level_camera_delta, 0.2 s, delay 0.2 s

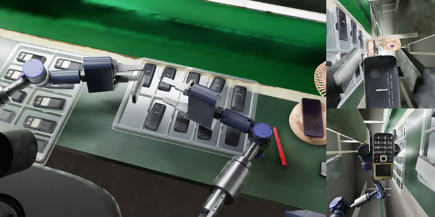R 15 879 661, -87 3 49, 3 100 -1, 90. L -76 887 740, 99 6 13, 7 -99 -10, 49. Camera 1040, 0 83 56, 100 0 0

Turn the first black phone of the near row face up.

R468498514501500504499 L501492498498502490489
